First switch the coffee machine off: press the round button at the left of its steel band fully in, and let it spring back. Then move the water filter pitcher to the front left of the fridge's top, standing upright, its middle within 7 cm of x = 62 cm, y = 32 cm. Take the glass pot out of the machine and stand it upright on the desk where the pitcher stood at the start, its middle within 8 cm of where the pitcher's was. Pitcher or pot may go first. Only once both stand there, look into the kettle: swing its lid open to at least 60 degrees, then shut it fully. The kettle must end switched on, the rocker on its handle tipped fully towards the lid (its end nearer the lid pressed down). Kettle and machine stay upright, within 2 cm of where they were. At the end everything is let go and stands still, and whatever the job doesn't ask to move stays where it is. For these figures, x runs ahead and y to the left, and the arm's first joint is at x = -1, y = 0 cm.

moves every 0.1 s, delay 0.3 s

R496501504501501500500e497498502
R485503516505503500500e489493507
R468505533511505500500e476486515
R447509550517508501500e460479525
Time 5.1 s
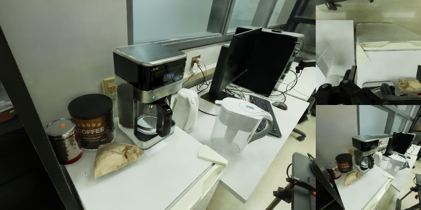C533 R585527327490599499427492432087e694472268

R425513559521508502500e443474535
R404517561523507504500e429473544
R388522555522504507500e419476550
R378528544520501510500e413482553
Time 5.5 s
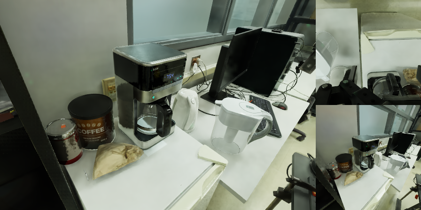C533 R576529338488598513423499436087e687469272

R375533529516498512500e413490553
R380535514512495513500e417498550
R391534502507493514500e427504544
R411529495504493512500e440507535
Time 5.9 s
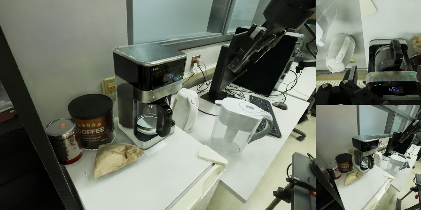C533 R544537352480591535422507438087e668463283

R436519495502495509500e457507525
R461508498501498506500e475505514
R478498501501500504500
R489493502501500503500
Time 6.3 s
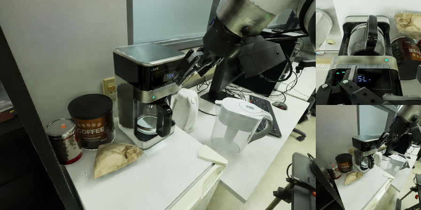C533 R518548351467586538426502433087e651463294

R493492502501500503500
R495494501
R496495501
R497497501
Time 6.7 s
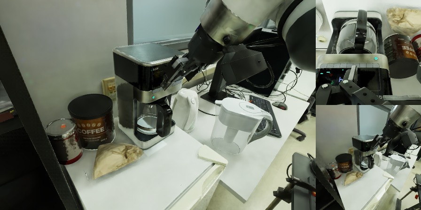C533 R514549351466586538426500432087e646464297

R498498501
hold
hold
hold
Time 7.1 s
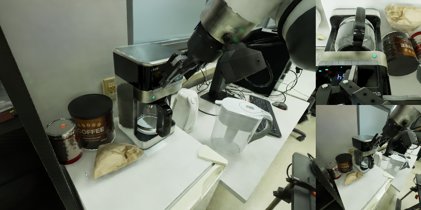C533 R512548351464585538427500432087e646464297

hold
R497513506500500500460
R493526512500500500460
R490538517500500500460
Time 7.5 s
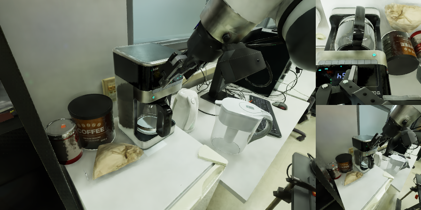C533 R512548351464585539427499432087e645464297

R488546520500501499460
R488548521499501499460
R487543521499501500460
R488532518500500500460
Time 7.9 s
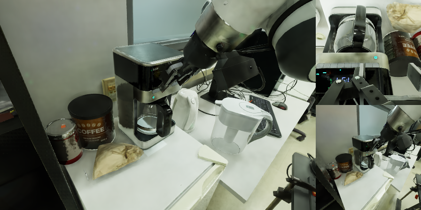C533 R511555354464585539426500432056e642466300

R488523518500500500462
R488517516500500500471
R488512515500500501480
R489508515500500501490
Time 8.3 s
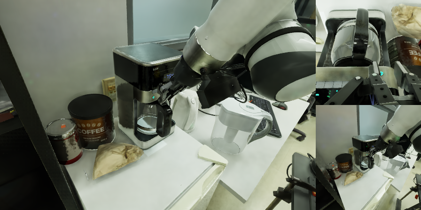C533 R508567359465585539426500433019e635469305

R490506514
R491504513
R491503513
R491502512
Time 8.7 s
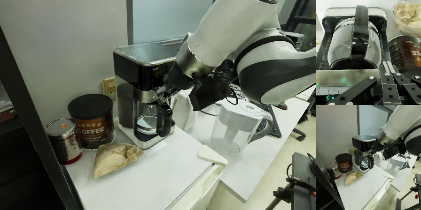C533 R505570362464585538426499433000e631471308

R492502512
R493502511
R495503509
R497502507
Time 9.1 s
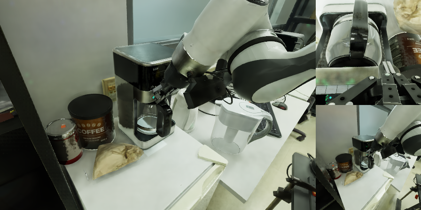C533 R503570364464585538426498433000e629472309

R499502506
R500502506
R500502506
R500502506
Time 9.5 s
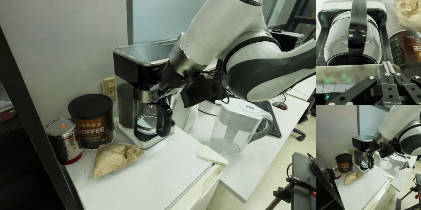C533 R502570365463585538425498433000e628473310

R500501506
R500501506
R500501505
R500501505
R500501505
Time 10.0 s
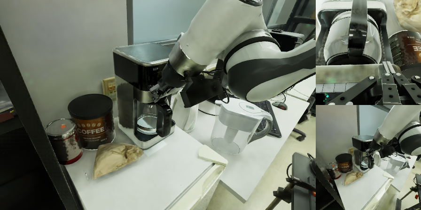C533 R502570365463585538426498433000e628473310

R500501505
R500501505
R509498495
R518494484
R532491478
R545489472501499499500
R542490475
R547493486500498499540
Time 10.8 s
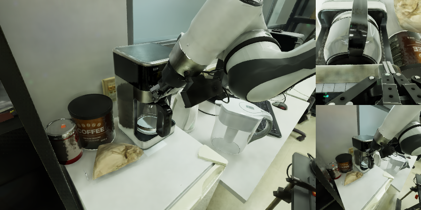C533 R503570364464585538426499432000e630472309

R551498498499497499540
R556502507498495499540
R548503507498496499540
R548504509499495499540
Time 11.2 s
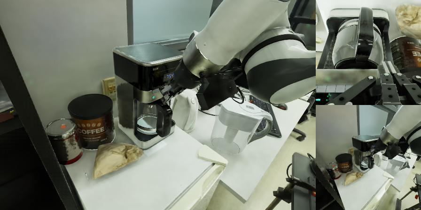C533 R512568361464585539428501431011e636468305

R547504510499495500540
R550506513499494500534
R543504510499495500525
R544504510499495499516
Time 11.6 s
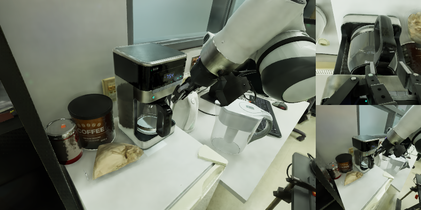C533 R522570367463586536431501428046e642466304

R545504510499495499507
R548505512499494499500
R542504509499495500500
R544504508499495500500
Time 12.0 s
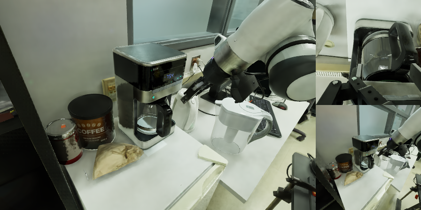C533 R533572374462586534435501424072e646465303

R545505508499495500500
R549506509499494500500
R541504504500495500500
R541504501500495500500
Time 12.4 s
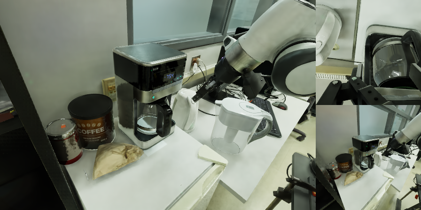C533 R543574380462587531438501421071e649464302

R542505500499495500500
R547506501499494500500
R540504499499495500500
R541505497499495500500
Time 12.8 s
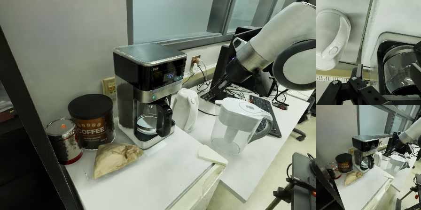C533 R555576386461588529442501419071e652464302

R542505495499495501500
R547507495498495501500
R538505493498495501500
R539505491498495501500
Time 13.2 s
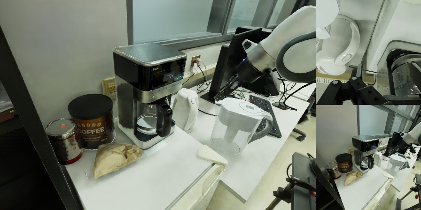C533 R566578391461588528445502416071e656463301

R540505489497495501500
R545507489497494501500
R537505487496495501500
R537505486496495502500
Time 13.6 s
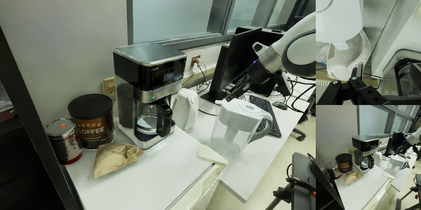C533 R578580394461588527448504415071e661463301

R537505485496494502500
R542507486496494502500
R533506485496495502500
R534505485496495503500
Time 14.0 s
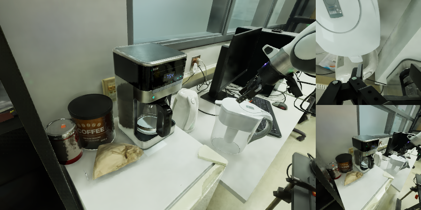C533 R591582397462589526451504413071e666463300

R535506486497494503500
R542507488497494502500
R533505487497495503500
R534505488497495503500
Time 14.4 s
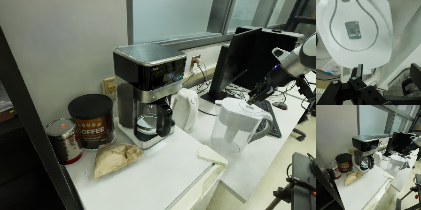C533 R602584398462589523454504411071e671463299

R535505488497494503500
R539506489497494502500
R533505488497494502500
R528504488497495502500
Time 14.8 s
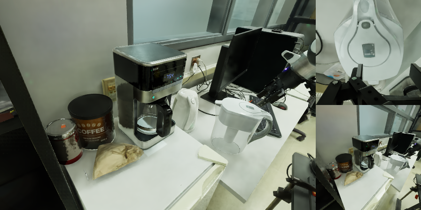C533 R614586399462590522457503410071e675463299

R522504487497495503500
R519503487497495503500
R516503488498495503500
R512501489498496503500
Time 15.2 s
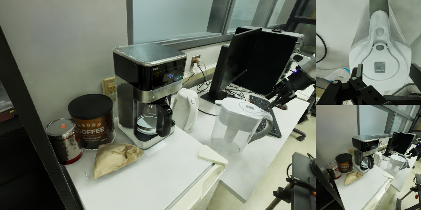C533 R625588401462590520460503408071e678464298

R508500489498496503500
R506500489498497503500
R505499489498497503500
R505499490498497503500
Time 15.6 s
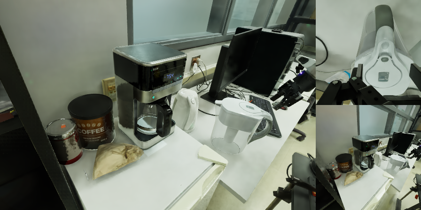C533 R631590401461590518462503407071e680464298

R505499490498497503500
R503498490498497503500
R500497490498497503500
R498497490498497503500
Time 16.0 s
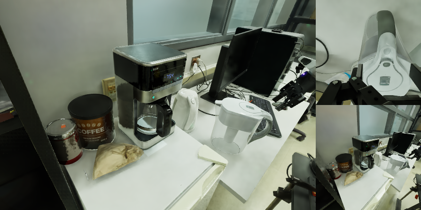C533 R634590401461590518463503407071e680464298

R496497490498498503500
R496497490498498503500
R496497490498498503500
R496497491498498503500
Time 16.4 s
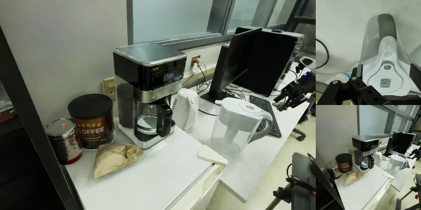C533 R635591401462591518464503407071e681464298

R498497493
R499499495
R499500497
R500502497
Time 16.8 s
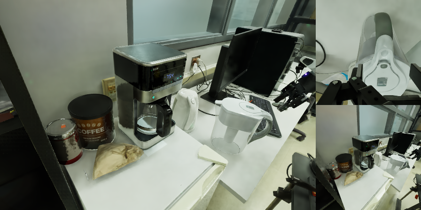C533 R634590399459590515465500406071e682464297

R500502498
R500502499
hold
hold
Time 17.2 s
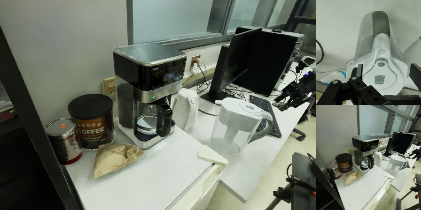C533 R634590398458590515466500406071e683465296

hold
R499511502
R497522503
R495533504
R494540507
R495543509501501496500
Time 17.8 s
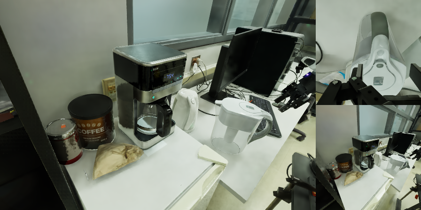C533 R633591397457589514466499406071e682465298

R497540512502501494500
R501528516503501493500
R502521520504500492500
R500517520503500494500
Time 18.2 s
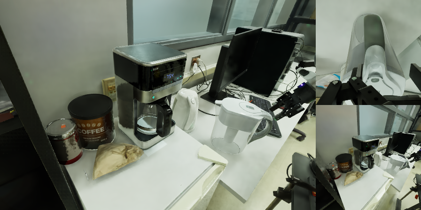C533 R630603395453588512466495406071e675465306

R499515520503500495500
R500512518503499495500
R497511516502499495476
R495510514502500497476
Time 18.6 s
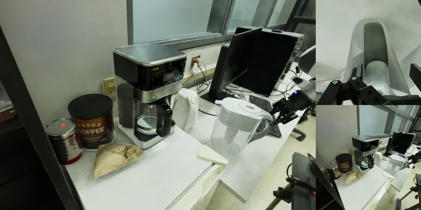C533 R630609396456589514465497406071e658465311

R494508514502500498479
R493507514502500499489
R492507513
R490508513
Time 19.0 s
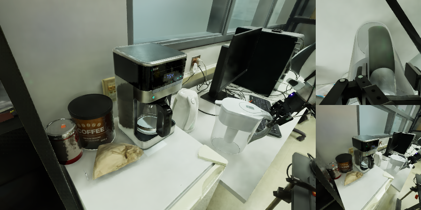C533 R630612397459590514466499406050e645467313

R492506512
R494504512
R495502511
R495500511
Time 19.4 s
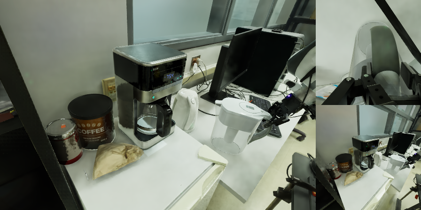C533 R629614398459590514466499406047e641469314

R495500510
R494499510
R495500509
R497501506
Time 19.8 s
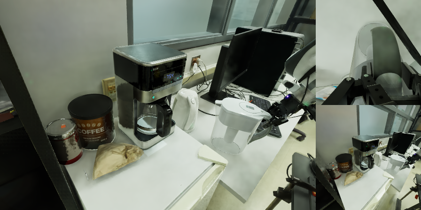C533 R629615399459590514466499406047e639470315

R499501503
hold
hold
R499498501
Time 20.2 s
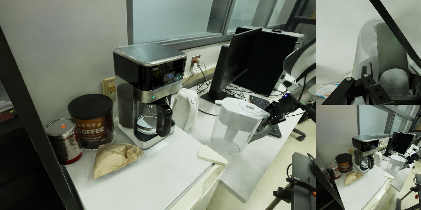C533 R628615401459590515466500406047e637470315

R499498500
R499498500
R499498500
R499498500
R499498500
R499498500
R499498500500500500460
R499498500500500500460
R499498500500500500460
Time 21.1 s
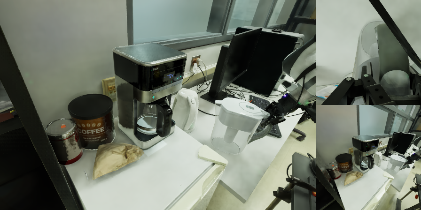C533 R628615401460590515466500406047e636471315

R499498500500500500464
R499499500500500500465
R499499500500501500465
hold
